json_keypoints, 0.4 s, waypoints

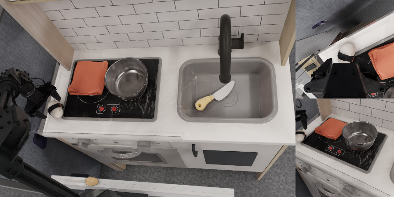R 248 210 122, -2 0 -100, 88 -47 -2, 54. Camera 6 -251 764, 37 26 -89, 12 -97 -23
{"arm": {"points": [250.3, 210.0, 242.0, 215.3, 227.5, 122.6, 280.8, 192.6, 121.4]}}

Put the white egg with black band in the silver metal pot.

{"arm": {"points": [253.8, 212.4, 210.7, 218.1, 229.5, 91.3, 284.4, 193.9, 90.1]}}
